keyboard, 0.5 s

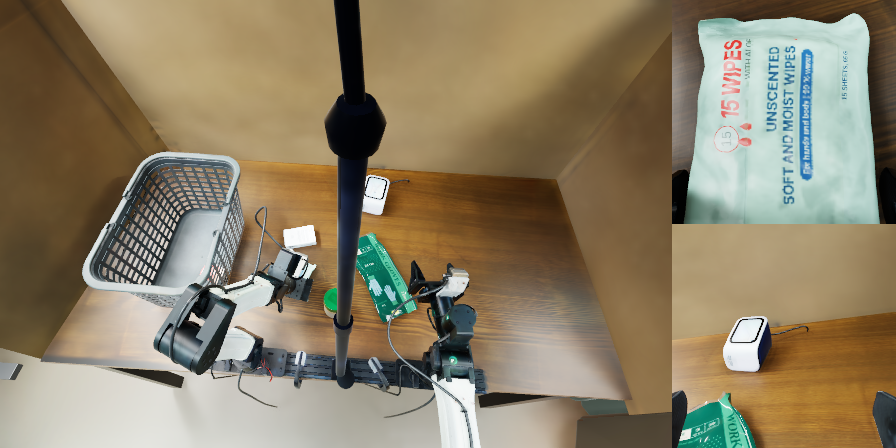R 273 788 373, -5 5 100, 98 19 4, 102. L -117 962 397, 17 89 42, 94 -1 -35, 91. Camera 979, 1 84 54, 100 -1 0

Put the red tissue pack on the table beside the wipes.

L> a4 r62 s1 q1
